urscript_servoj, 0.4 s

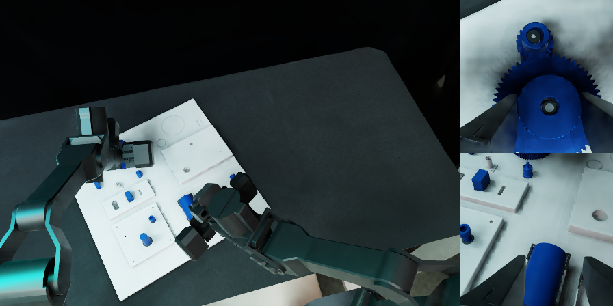R joints 45 83 35 14 9 5, 296 12 103, 69 48 -55, 57 -82 1, 30. L joints -8 119 80 -21 1 1, 493 178 31, 50 -8 -86, -16 -99 1, 29. Camera 20 -1 807, 47 -10 -88, -23 -97 -2
servoj([0.7931, 1.4513, 0.6173, 0.2416, 0.1520, 0.0958]) # right
rq_move(165) # right
servoj([-0.1439, 2.0854, 1.4037, -0.3612, 0.0106, 0.0111]) # left
rq_move(170) # left

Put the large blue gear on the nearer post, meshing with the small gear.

rq_move(166) # right
servoj([-0.1441, 2.0895, 1.4124, -0.3727, 0.0127, 0.0142]) # left
rq_move(130) # left
